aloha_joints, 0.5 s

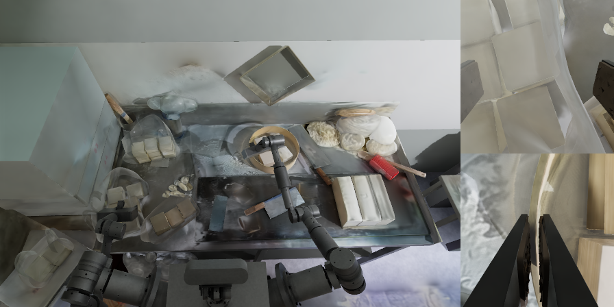R joints 153 -101 -68 -45 3 81 -11, 710 -183 70, 34 13 -93, 36 -93 0, 4. L joints 94 111 -87 -136 6 95 -13, 365 454 148, 54 2 -84, 2 -100 -1, 78. Camera -99 -24 1400, 52 -2 -85, -2 -100 1
[1.639, 1.940, -1.518, -2.366, 0.110, 1.654, -0.220, 1.00, 2.675, -1.758, -1.178, -0.783, 0.051, 1.405, -0.184, 0.05]

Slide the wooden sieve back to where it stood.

[1.639, 1.940, -1.518, -2.366, 0.110, 1.654, -0.220, 1.00, 2.691, -1.764, -1.181, -0.765, 0.039, 1.398, -0.157, 0.00]
